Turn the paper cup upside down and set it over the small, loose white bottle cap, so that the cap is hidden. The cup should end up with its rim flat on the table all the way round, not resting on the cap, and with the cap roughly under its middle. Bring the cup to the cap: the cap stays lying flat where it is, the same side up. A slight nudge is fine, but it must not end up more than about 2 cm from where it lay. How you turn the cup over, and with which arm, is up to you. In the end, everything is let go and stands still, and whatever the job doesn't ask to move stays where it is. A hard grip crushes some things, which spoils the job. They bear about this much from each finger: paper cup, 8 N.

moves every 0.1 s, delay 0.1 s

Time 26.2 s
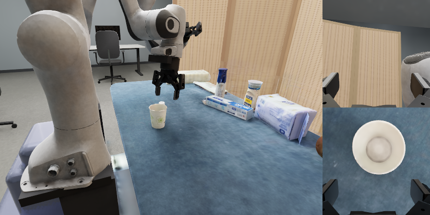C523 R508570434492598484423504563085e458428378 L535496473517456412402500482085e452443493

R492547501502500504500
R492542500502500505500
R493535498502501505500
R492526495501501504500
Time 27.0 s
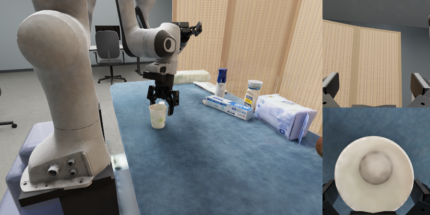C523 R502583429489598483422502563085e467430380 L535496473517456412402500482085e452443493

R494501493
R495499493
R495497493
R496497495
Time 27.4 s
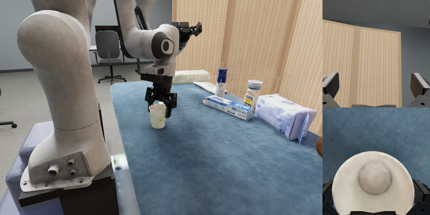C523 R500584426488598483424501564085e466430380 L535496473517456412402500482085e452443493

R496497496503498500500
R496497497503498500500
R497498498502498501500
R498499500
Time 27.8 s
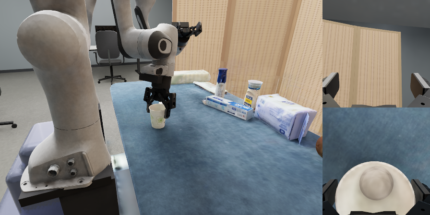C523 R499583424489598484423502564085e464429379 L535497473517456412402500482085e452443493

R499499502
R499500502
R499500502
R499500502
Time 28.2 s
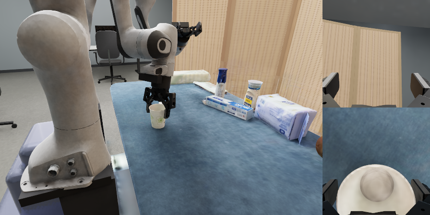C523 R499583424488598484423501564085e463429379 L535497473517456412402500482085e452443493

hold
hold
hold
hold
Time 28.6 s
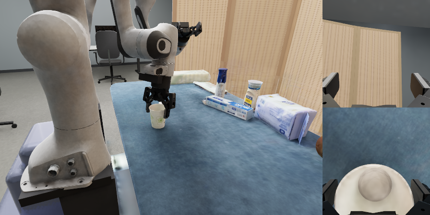C523 R499583425488598485422500563085e463429379 L535497473517456412402500482085e452443493

hold
hold
R500500500500500500483
R500500500500500500483
R500500500500500500485
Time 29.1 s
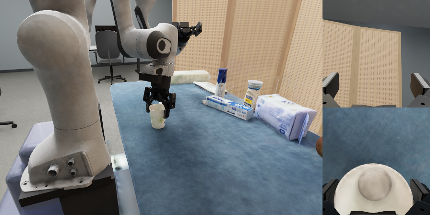C523 R499583425488598485422500563069e463429379 L535497473517456412402500482085e452443493

hold
hold
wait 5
R500495499
R500490499
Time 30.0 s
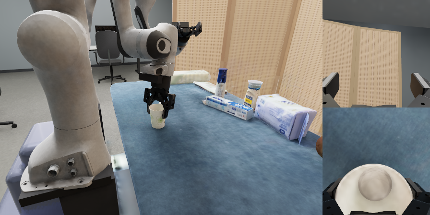C523 R499583425488598485422500563068e462429379 L535497473517456412402500482085e452443493

R501482499
R501476498
R500479497
R500484498
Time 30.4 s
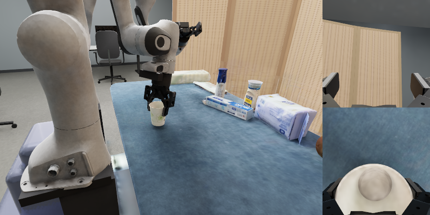C523 R499579425487598487423498564068e458428378 L535497473517456412402500482085e452443493

R498491498
R496496499
R495498499
R495499500
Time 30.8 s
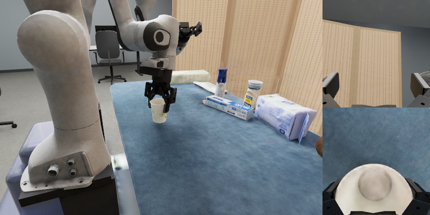C523 R500577425488598486423500563068e454427377 L535497473517456412402500482085e452443493

R497498500
R499498500
R501498500
R502498500
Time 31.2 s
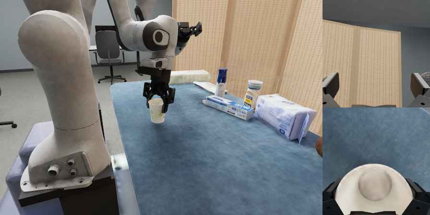C523 R498577425488598485422500563068e454427377 L535497473517456412402500482085e452443493

R502499500
hold
hold
hold
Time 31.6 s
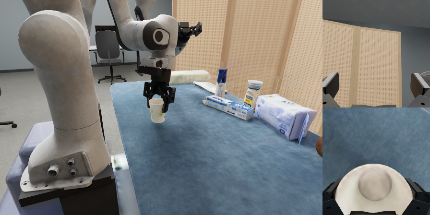C523 R499576424488598485422500563068e453427377 L535497473517456412402500482085e452443493

hold
hold
R501493502504500500500
R502486502507500501500
R505475503512500502500
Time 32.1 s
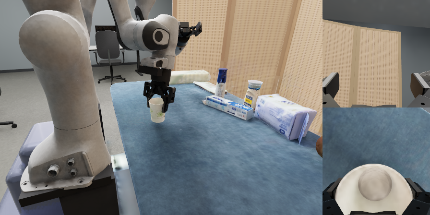C523 R499576426486598488423496564068e451427375 L535496473517456412402500482085e452443493

R508467501516500501500
R510460499520499501500
R510456498522499501500
R510455498523499502500
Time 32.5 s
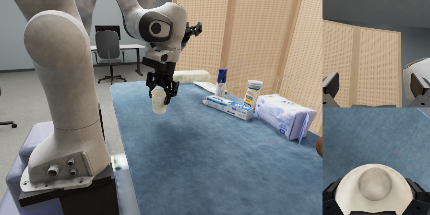C523 R502565429481598509424480561068e443427369 L535496473516456412402500482085e452443493

R510456499524500502500
R511458501524500502500
R511460502524500503500
R512462503524500503500
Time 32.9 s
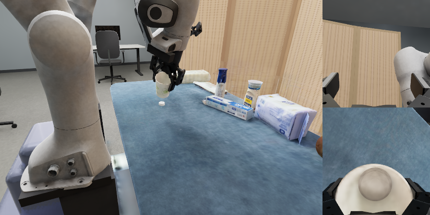C523 R505550431478591535425461553068e434428360 L535497473516456412402500482085e452443493

R514463505524501504500
R517463508524501504500
R520463509524501504500
R522464510524501504500
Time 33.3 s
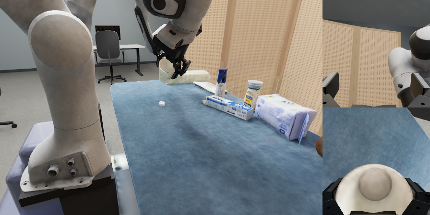C523 R509536434474577558427445540068e431428355 L535497473516456412402500482085e452443493

R523466511523501505500
R524469512523501505500
R526472513522500505500
R529477514522500506500
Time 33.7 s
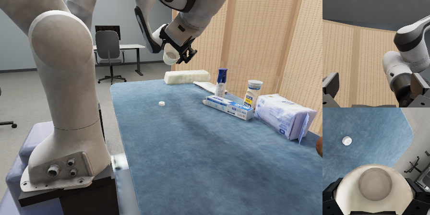C523 R513521438471556578429433522068e434428352 L535497473516456412402500482085e452443493

R532481516521500507500
R535485517521500507500
R536488519521500507500
R536490521520500507500
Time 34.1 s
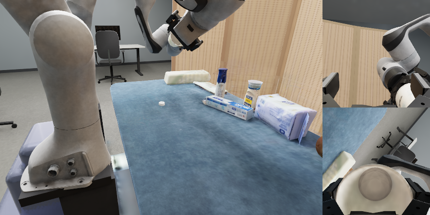C523 R519508443469530590432426501068e442427354 L535497473516456412402500482085e452443493

R536492522520500507500
R536493524520500507500
R535495525520499507500
R534498529520499507500
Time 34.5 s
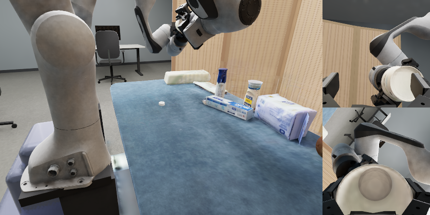C523 R526496450468503595436426480068e454426359 L535497473516456412402500482085e452443493

R533501532520499507500
R526510527515500506500
R520518520509499505500
R515522514504500504500
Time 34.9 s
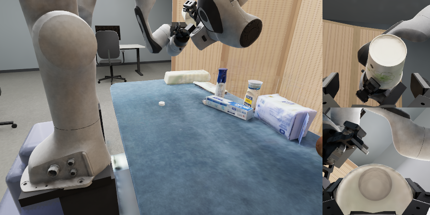C523 R532490458467480592440429463068e465428366 L535497473516456412402500482085e452443493

R512520511503500504500
R511519510503500504500
R509519510502500503500
R509522508499500503500
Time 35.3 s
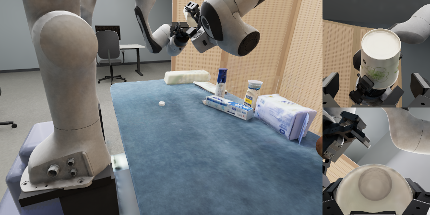C523 R533489460467473591440431458068e470429369 L535497473516456412402500482085e452443493

R508524507497500503500
R507524505497500503500
R507524505497500503500
R507524505497500503500
R507524505496500503500
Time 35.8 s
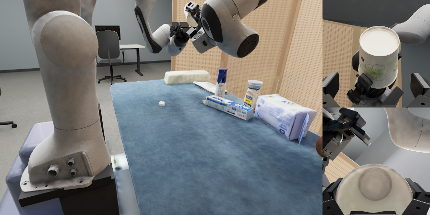C523 R534489461467473590441431458068e471429371 L535497473516456412402500482085e452443493

R507523504497500503500
R506518503497500502500
R505511501
R503503499
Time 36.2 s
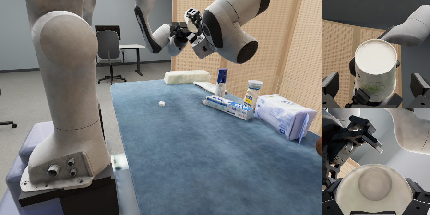C523 R535496463468474591443429459068e474431373 L535497473516456412402500482085e452443493

R501498498
R499496498
R498496499
R496497499
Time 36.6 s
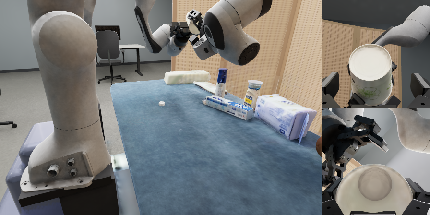C523 R536496462468474591442429460068e475431373 L535497473516456412402500482085e452443493

R496497499
R496497499
R497497498
R497498498
R497498498
R497500498
R497501498
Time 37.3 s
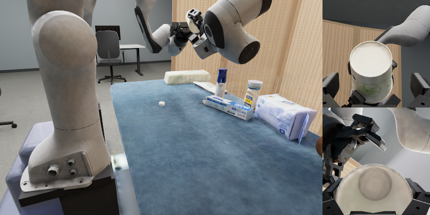C523 R536495463468474591442430459068e475431373 L535497473516456412402500482085e452443493

R498502498
R498501499
hold
hold
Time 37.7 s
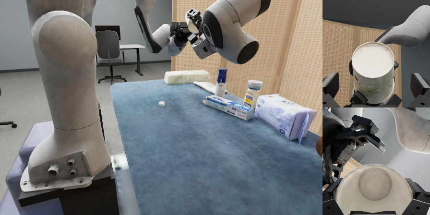C523 R535495462468474591442429460068e474431373 L535497473516456412402500482085e452443493

hold
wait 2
L503493495
L505486491
L508476484
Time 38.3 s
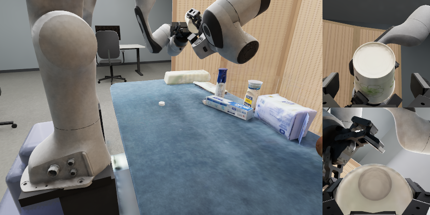C523 R535495462468475591442429460068e474431372 L535496473516456411402501482085e452442492

L510468478
L510465476
L511465477499497503500
L509470483498496503500
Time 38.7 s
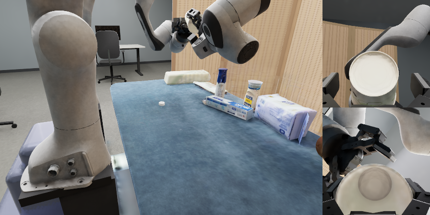C523 R535495462468475591442429460068e474431372 L536490467512458410401503485085e450441491

L507477488497495504500
L506484494497495504500
L505489496496495504500
L505491497496495504500
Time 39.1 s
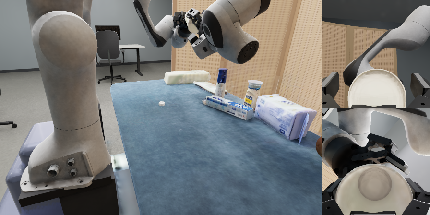C523 R535495462468475591442429460068e474431372 L537487465511459410401504486085e447439490

L505491497496495504500
L505491498496495504500
L505490498496495504500
L503491497497496503500
L501493498498497502500
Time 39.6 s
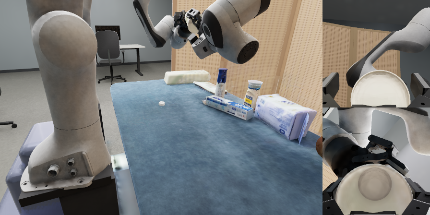C523 R535495462468475591442429460068e474431372 L538486464515457411402501483085e446438489

L499495500
L500498502
L500500502
L501501502
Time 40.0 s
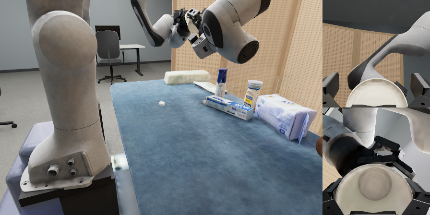C523 R535495462468475591442429460068e474430372 L538484463517456412402500481085e444437489

L502502502
L502501502
L501502502500501500461
L501502502500501500461
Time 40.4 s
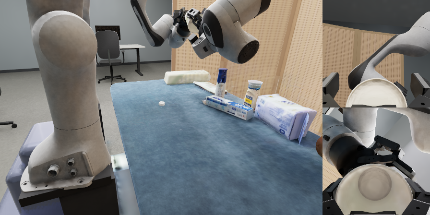C523 R535495462468475591442429460068e474430372 L538484464518456412402500480083e443436489

L501502501500501500464
L501502500500501500478
L501502500500501500492
hold
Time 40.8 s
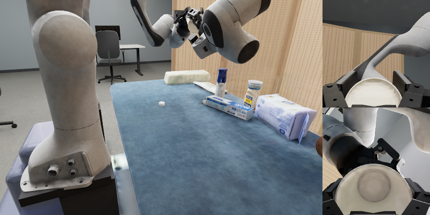C523 R535495462468475591442429460068e474430372 L538484464518456412402499481046e444437489

L501502501
hold
hold
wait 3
R500500500501500500517
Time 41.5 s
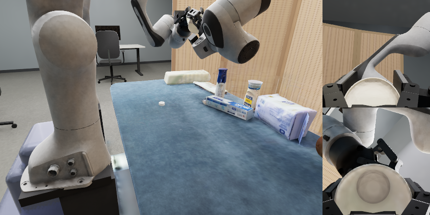C523 R535495462468475591442429460068e474430372 L538484464517456412402499481046e444437489

R500500500501500500517
R500500500501500500515
hold
L499498499
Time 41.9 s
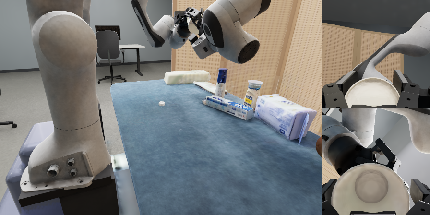C523 R535495462468475591442429460085e474430372 L538485464517456412402499481046e445437489

L498498498
L498498498
L498498498
L498498499
L498498499
L498498499
R505505488 L498498499
R509508477 L498498499
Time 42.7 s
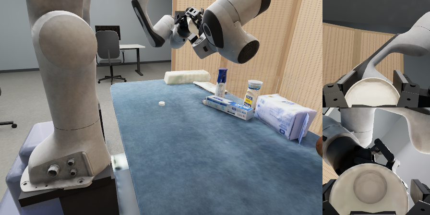C523 R535495462468474591443429460085e475431372 L538485464517456412402499481046e445437489

R513512464 L498498499
R516515456 L498498499
R514513463 L498499499
R511510473495498498500 L492504502506500501500
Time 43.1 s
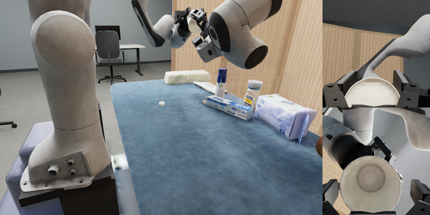C523 R539497451469474591443428460085e477431371 L538484464517456412402500481046e444437489

R507506483491496497500 L485509504512500502500
R504503488487493496500 L475519509518499504500
R505501490483493496500 L468525514522498504500
R505500492485495497500 L470522513518497503500
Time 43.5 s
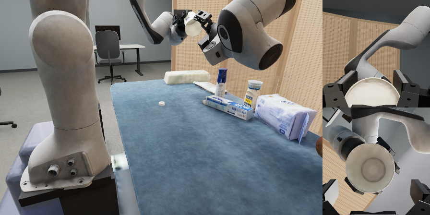C523 R540500445464482592443426463085e478432370 L534489465516470406401499484046e440435490

R505499492485496497500 L470526512517497502500
R503499490485496498500 L471533510517498502500
R502500489484497498500 L472538509517498503500
R501501491484497497500 L473542509517498503500
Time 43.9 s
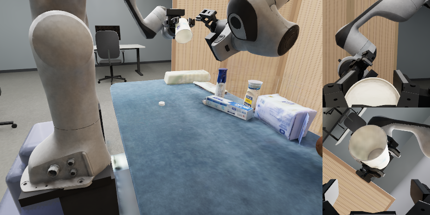C523 R542501443458495591444423470085e477431369 L525497469517488402402499483046e432431490

R500503494483497497500 L474543509517498503500
R498504496484497497500 L476542509517499502500
R497504500484497497500 L477543509518499502500
R496505504484496496500 L478545509518499502500
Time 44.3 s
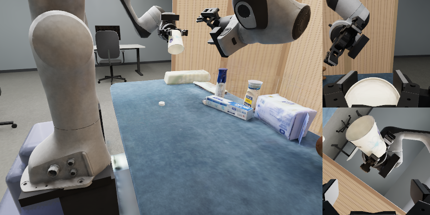C523 R542504441454508589443421478085e475431369 L519510471518506402402498482046e427430491

R495505507484496496500 L479543508518499502500
R495504508483496496500 L480544507518499502500
R495504508483496496500 L481546506518499503500
R495503508484497496500 L483545504517499503500
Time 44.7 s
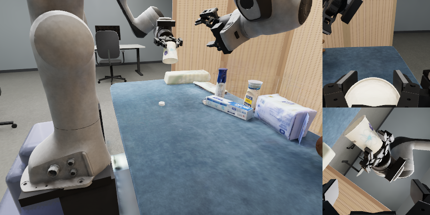C523 R541507443450522584442419486085e474430369 L514523474518525405402498481046e424429490

R496502507484497496500 L483546502518500503500
R496502506484497496500 L484547501518501502500
R497501506484497496500 L485546500518501502500
R498500505484497496500 L486545500518501502500
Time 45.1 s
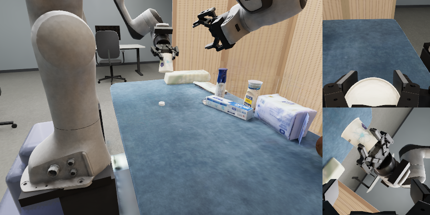C523 R539509445446534577441419494085e473430370 L511537476518542411402498480046e423429489

R498499505485498495500 L487542500517501503500
R499498504487498495500 L488537500515501502500
R499498503489499496500 L489531500512501502500
R499497502491500496500 L491522500509501501500
